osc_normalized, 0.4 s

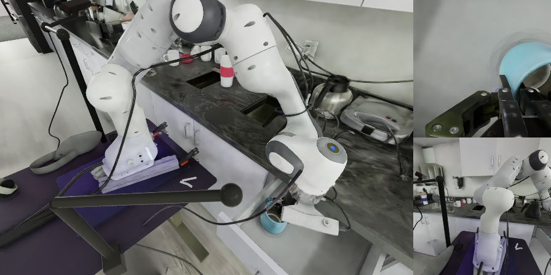R 234 -568 -104, 0 3 -100, -51 86 3, 10. Camera -181 -624 549, 50 56 -67, 74 -67 0

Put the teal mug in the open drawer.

[0.001, -0.002, -0.017, 0.001, 0.006, -0.002, 1.00]
